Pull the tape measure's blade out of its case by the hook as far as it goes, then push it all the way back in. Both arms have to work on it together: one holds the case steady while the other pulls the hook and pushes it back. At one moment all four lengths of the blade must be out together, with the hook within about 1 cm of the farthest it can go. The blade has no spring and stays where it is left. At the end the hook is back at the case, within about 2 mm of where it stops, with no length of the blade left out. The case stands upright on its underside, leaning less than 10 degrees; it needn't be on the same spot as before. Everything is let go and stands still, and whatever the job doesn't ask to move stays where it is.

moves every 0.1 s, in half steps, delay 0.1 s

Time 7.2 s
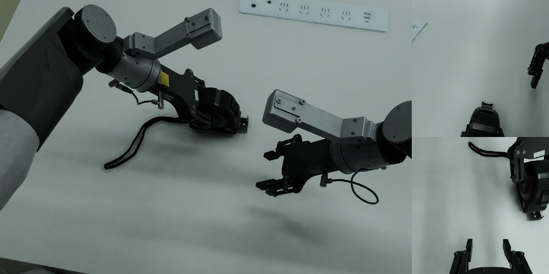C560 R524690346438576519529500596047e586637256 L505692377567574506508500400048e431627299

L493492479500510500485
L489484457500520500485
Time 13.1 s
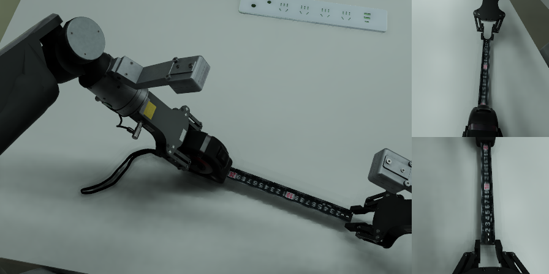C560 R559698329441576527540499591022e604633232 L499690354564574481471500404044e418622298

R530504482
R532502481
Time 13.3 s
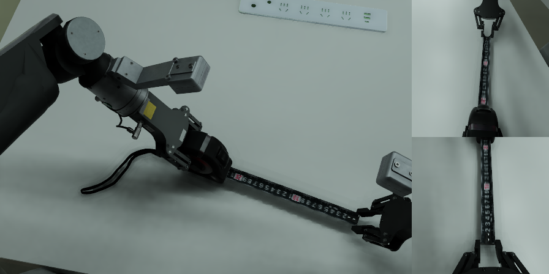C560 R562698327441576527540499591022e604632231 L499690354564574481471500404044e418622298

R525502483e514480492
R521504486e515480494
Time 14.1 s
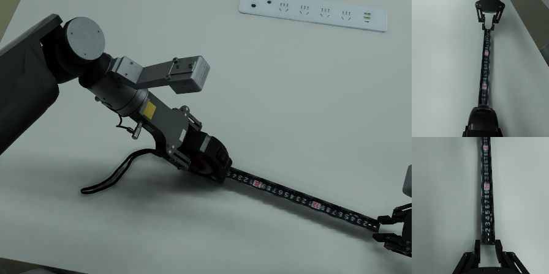C560 R569697325441576527541499591022e607629228 L499690354564574481471500404044e418622298

R504504493e506490500
R502504493e504490501
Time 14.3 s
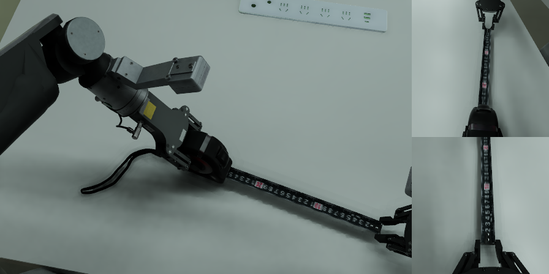C560 R569697324441576527541499591022e608628228 L499690354564574481471500404044e418622298

R503504495
R503504495
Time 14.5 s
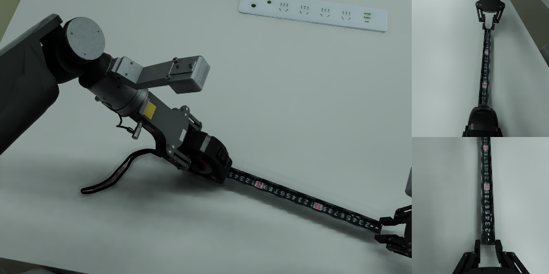C560 R569697324441576527541499591022e608627228 L499690354564574481471500404044e418622298

R502504493
R503504495
R503504495
R490504501
R479504506
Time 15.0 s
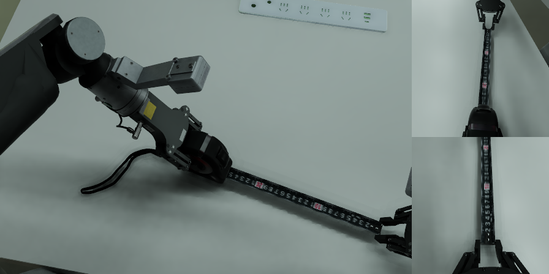C560 R569698324441576527541499591022e608627228 L499690354564574481471500404044e418622298

R455502516
R438500522
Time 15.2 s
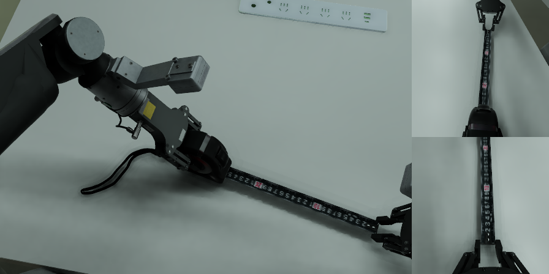C560 R567698325442577527541500591022e607628230 L499690355564574481471500404044e418622298

R427500527
R425500528
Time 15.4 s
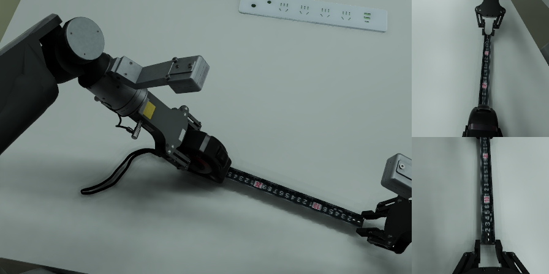C560 R561698328442577527541500591022e606630232 L499690355564574481471500404044e418622298

R432498524
R434498523
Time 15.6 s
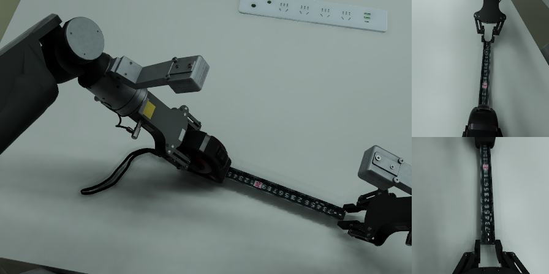C560 R555698331442577526541500591022e604632235 L499690355564574481472500404044e418622298

R428498527
R432498526
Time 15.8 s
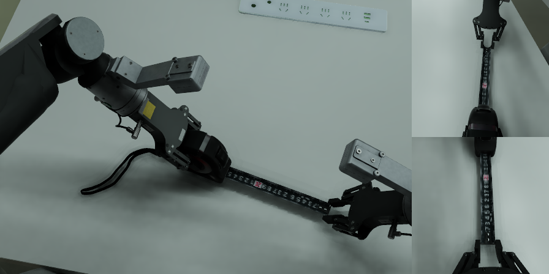C560 R550699332442577526541500591022e602633237 L499690355564574481472500404044e418622298

R432498526
R428498527
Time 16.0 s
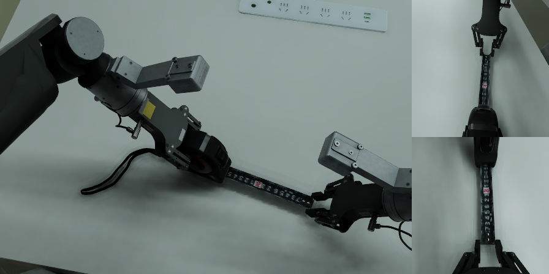C560 R542699336442577526541500591022e599635241 L499690355564574481472500404044e418622298

R434498525
R434498525
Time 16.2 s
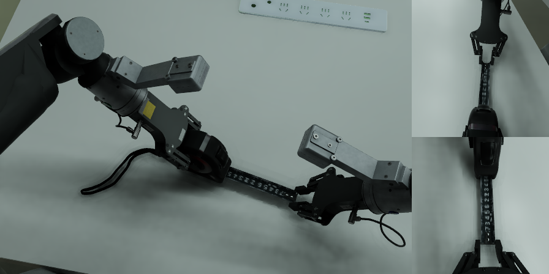C560 R536699339442577526541500591022e596637244 L499690355564574481472500404044e418622298

R430498526
R434498525
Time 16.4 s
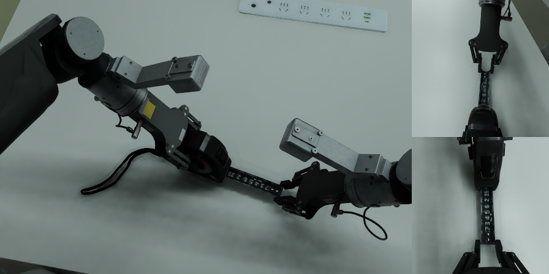C560 R530699341442577526541500591022e593638248 L499690355564574481472500404044e418622298

R436498525
R432496526
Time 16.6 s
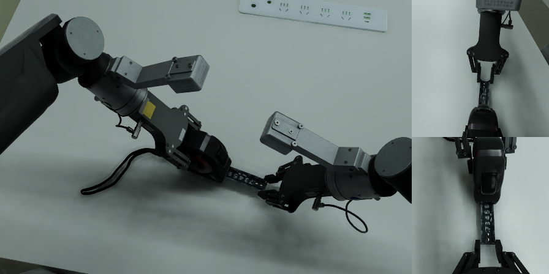C560 R524699344442577526541500591022e589639251 L499690355564574481472500404044e418622298

R440496524
R451496519
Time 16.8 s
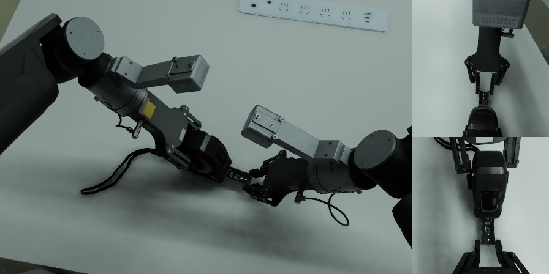C560 R518699346442577526541500591022e585639254 L499690355564574481472500404044e418622298

R464496513
R472496511
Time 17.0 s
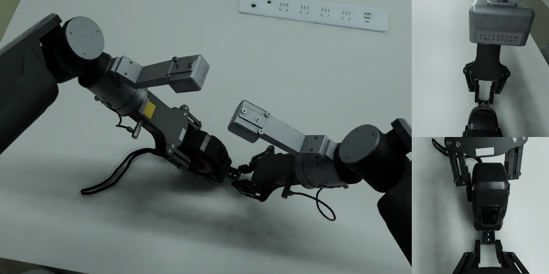C560 R514699348442577526541500591022e583640256 L499690355564574481472500404044e418622298

R483498506
R489496505
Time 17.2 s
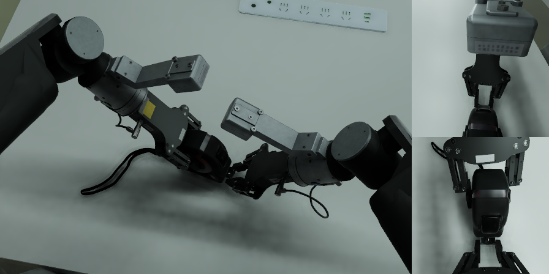C560 R512699349442577526541500591022e581640257 L499690355564574481472500404044e417622298

R490496503
R492496502
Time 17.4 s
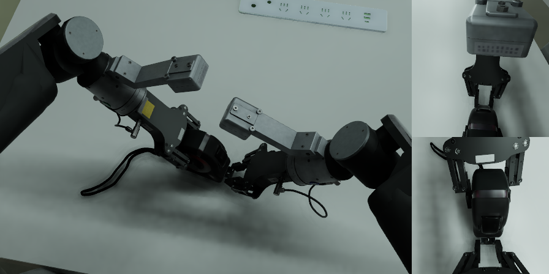C560 R512699349442577526541500591022e581640258 L499690355564575481472500404044e417622298

R492496502501498502540 L504498499
R492496502501498502540 L504500499
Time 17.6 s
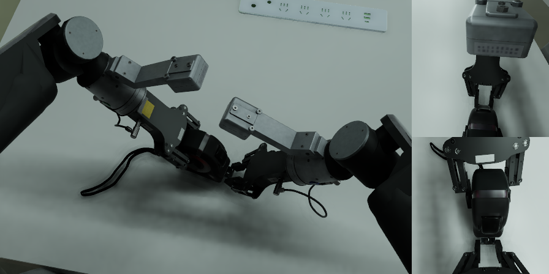C560 R512699349442577526541500591025e581640258 L499690355564575481472500404044e417622298

R495494503502500499540 L503500497
R502494501502500499523
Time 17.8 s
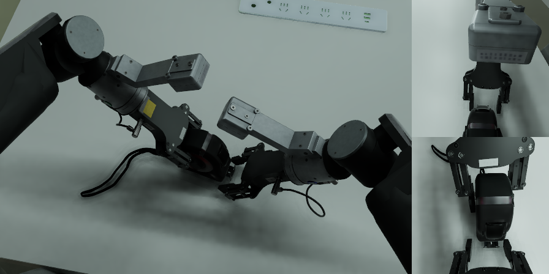C560 R511699349441577526540500592055e581640258 L500690355564574481471501404043e418622298

R517478494500500500509 L498504499
R532462488 L498504499
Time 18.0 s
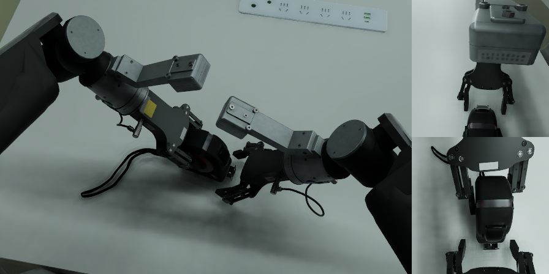C560 R511698349441577526540500592069e581639258 L500690355564574481471501404043e418622298

R550442485 L498502499
R559430480e544486472 L498502501
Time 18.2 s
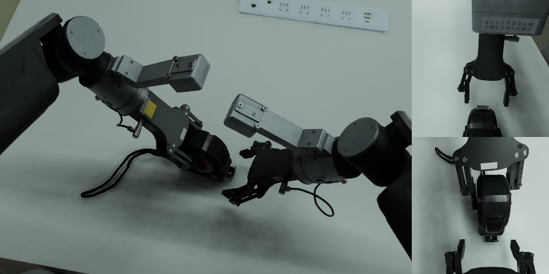C560 R513695347441577525540501592070e584639257 L500690355564574481471500404043e418622298

R541454491e526492481
R515486500
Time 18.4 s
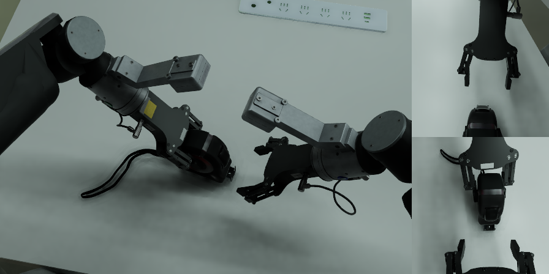C560 R519687345441577525540500592070e588637254 L500690355564574481472500404043e418622298

hold
hold
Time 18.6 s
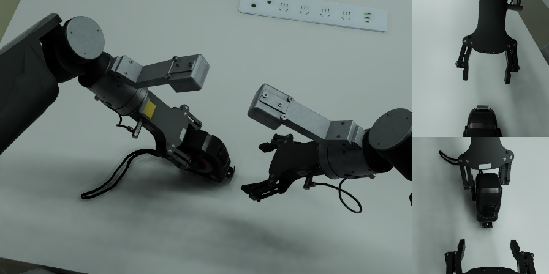C560 R520686345441577526540500592070e589637253 L499690355564574481472500404043e418622298

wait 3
L498504501501500496490
L498510499500500492490
L496512499498498494490
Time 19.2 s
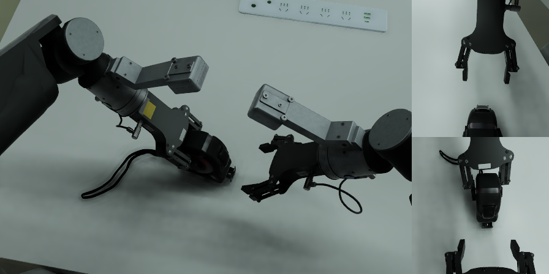C560 R520686345441577526540500592070e589637253 L499690355565573481471501404043e418623298

L496510501
L499504502501500498509
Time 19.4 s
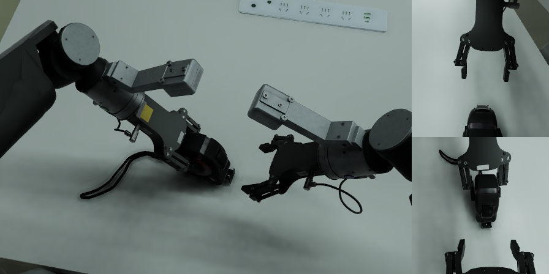C560 R520686345441577526540500592070e589637253 L499692354567572481471501404043e418624297

L499504502e498486507
L501502502500498500514e498482507
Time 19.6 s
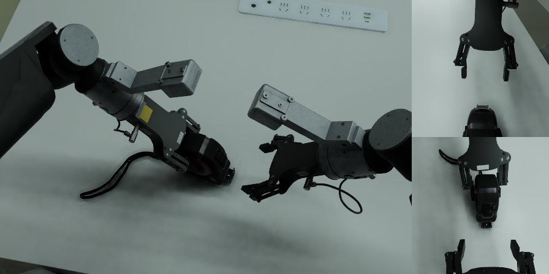C560 R520686345441577526540500592070e589637253 L499692354568571481471502404043e418623297

L492506502501500504514
L492506500499500502524
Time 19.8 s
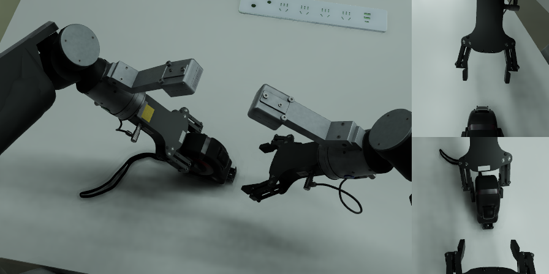C560 R520686345441577526540500592070e589637253 L500691355568571481471502404047e417622298

L494504500499500502516
L483480506500500500510
